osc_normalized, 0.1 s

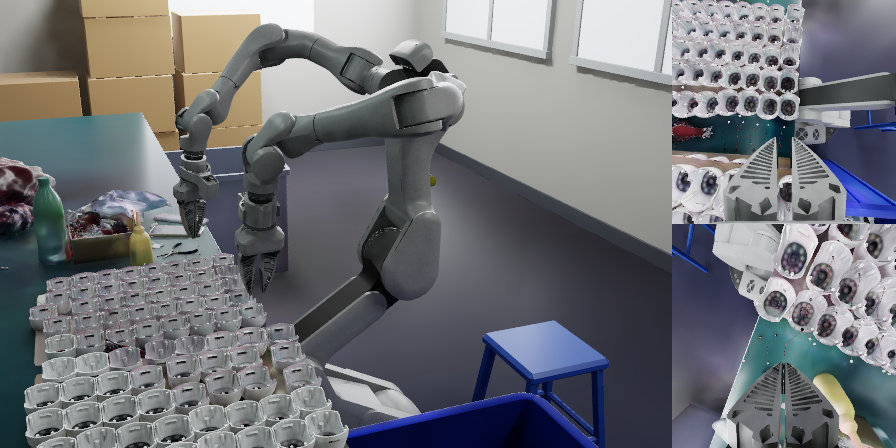R 252 -345 93, 6 -15 -99, 91 41 -1, 2. L 198 187 145, 1 -25 -97, -100 -7 1, 24. Base. Camera 549 1662 847, -32 -88 -34, -94 35 0

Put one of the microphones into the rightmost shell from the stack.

[-0.083, 0.064, 0.038, -0.100, -0.048, -0.049, 1.00, 0.000, 0.000, 0.000, 0.000, 0.000, 0.000, 0.59, 0.000, 0.000, 0.000]
